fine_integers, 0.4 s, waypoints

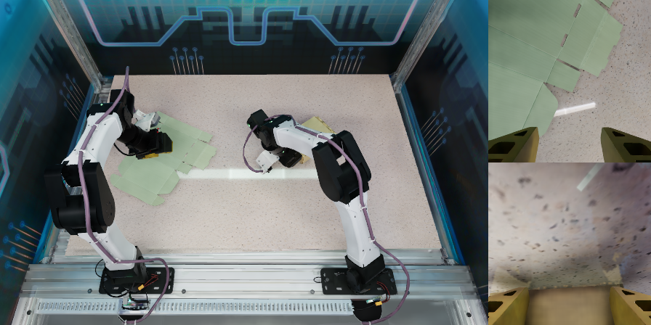R 416 -138 16, 35 -38 -86, 80 60 6, 56. L 347 256 124, 16 -41 -90, 0 -91 42, 44. Camera -167 7 946, 50 0 -86, 0 -100 0
41561,-13751,1621,11920,23364,-2549,5553,34660,25560,12398,26998,526,2188,4419

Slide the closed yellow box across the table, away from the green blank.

46518,-15471,3200,12029,23163,-1294,5584,34660,25564,12396,27005,527,2188,4475
